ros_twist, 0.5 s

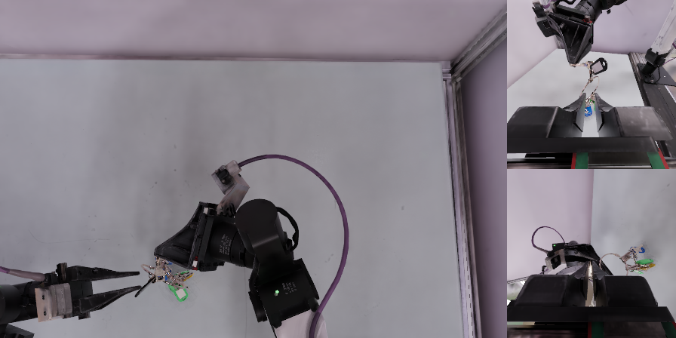R 355 -3 228, 25 90 -36, 5 -38 -92, 7. L 302 57 188, 20 -98 0, -98 -20 2, 17. Camera 322 -140 1016, 20 0 -98, 2 -100 0

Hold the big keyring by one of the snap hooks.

right_twist: {linear: {x: 0.000, y: 0.000, z: 0.000}, angular: {x: 0.00, y: 0.00, z: 0.00}}
right_gripper: {position: 0.000}
left_twist: {linear: {x: 0.000, y: 0.000, z: 0.000}, angular: {x: 0.00, y: 0.00, z: 0.00}}
left_gripper: {position: 0.017}
